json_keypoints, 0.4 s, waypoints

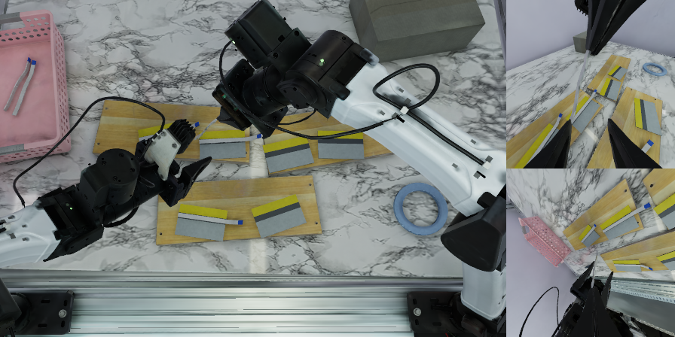R 297 26 209, 7 56 -83, -55 -67 -50, 1. L 263 77 131, 60 -68 -42, -75 -66 1, 49. Camera 8 -10 849, 30 -1 -95, 0 -100 1
{"right": {"points": [288.6, -40.6, 307.8, 303.1, 33.1, 213.7, 291.7, 19.3, 203.4]}, "left": {"points": [190.7, 159.0, 181.4, 237.1, 54.3, 131.6, 288.7, 100.0, 131.2]}}

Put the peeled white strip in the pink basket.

{"right": {"points": [294.3, -42.1, 309.1, 310.2, 32.4, 215.9, 299.0, 19.4, 205.7]}, "left": {"points": [192.0, 164.2, 201.2, 248.0, 59.1, 163.8, 297.5, 107.5, 165.8]}}
